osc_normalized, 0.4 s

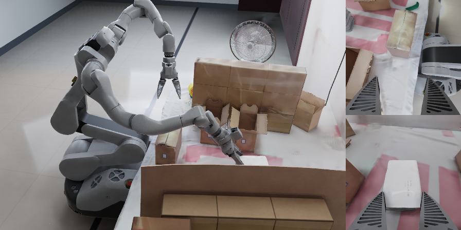R 758 -198 92, 61 7 -79, 10 -100 -1, 93. L 331 142 251, 3 -31 -95, -100 -9 0, 119. Camera 535 -1546 1286, -9 82 -56, 99 11 0

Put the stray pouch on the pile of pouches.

[0.002, -0.002, -0.009, 0.005, -0.003, 0.004, -0.81, 0.000, 0.000, 0.000, 0.000, 0.000, 0.000, -1.00]
